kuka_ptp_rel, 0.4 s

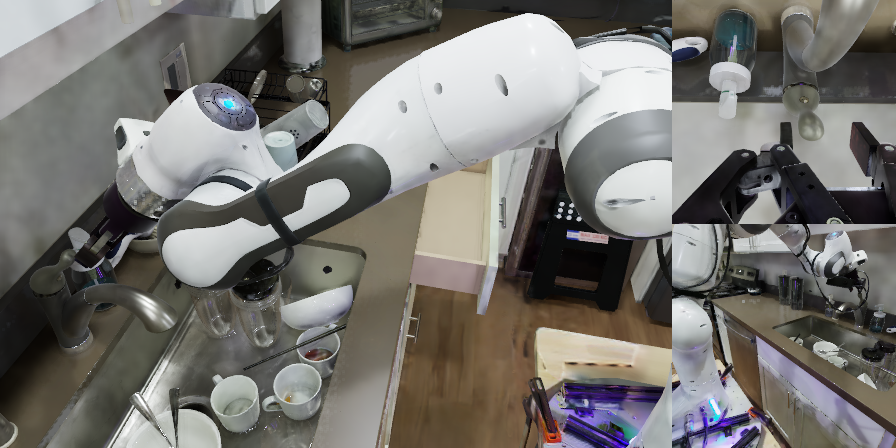R joints 1 25 -2 -99 7 167 -7, 821 -26 249, 68 0 -73, 0 100 0, 47. Camera 355 447 764, 18 -75 -64, -97 -24 0

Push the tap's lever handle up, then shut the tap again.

PTP_REL {A1 -0.68, A2 4.64, A3 0.75, A4 4.79, A5 0.27, A6 0.08, A7 -0.28}
GRIP(45.9)
